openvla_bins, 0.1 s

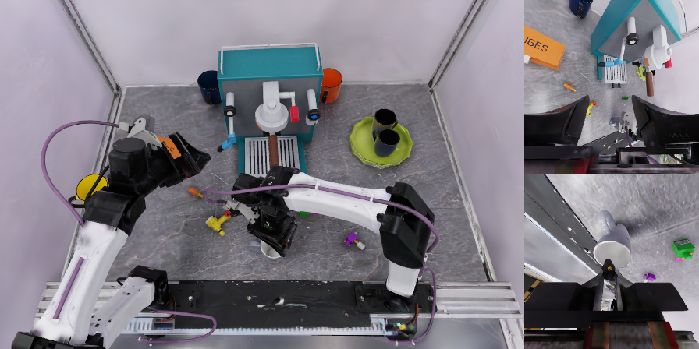R 50 183 864, -6 62 78, 50 -66 56, 20. L -169 -30 823, 36 -48 80, 80 -28 -53, 84. Camera 952, -2 -49 -87

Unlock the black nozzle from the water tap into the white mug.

128 128 128 128 128 128 0 128 128 128 128 128 128 255
